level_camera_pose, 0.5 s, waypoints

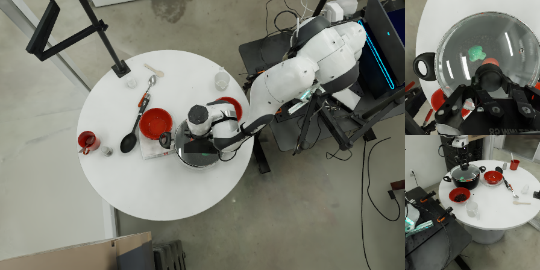R -13 1264 347, 2 100 2, -100 2 5, 47. Camera 1430, 0 96 27, 100 0 0
R497816337502600502400502505047

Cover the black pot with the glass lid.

R496818336500600501400500504006
